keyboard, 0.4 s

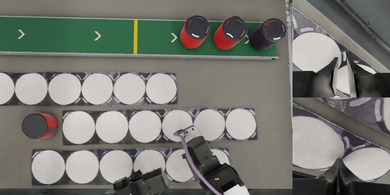R 202 862 -139, -5 99 14, 90 -2 44, 0. L 5 846 -192, 25 94 -25, -75 2 -66, 18. Camera 878, 3 99 10, 100 -3 0

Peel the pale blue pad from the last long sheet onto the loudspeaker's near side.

L> j1
